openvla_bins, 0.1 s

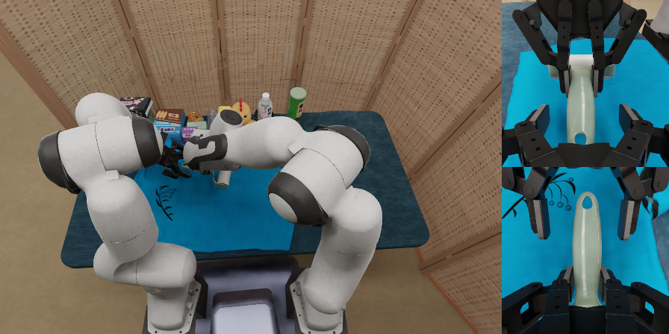R -178 3 1121, -37 46 81, 11 -84 53, 24. L -232 -1 1120, 84 38 39, -12 84 -54, 72. Camera 1094, 0 -53 -85

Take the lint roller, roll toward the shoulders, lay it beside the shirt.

128 128 128 128 128 128 0 128 128 128 128 128 128 216
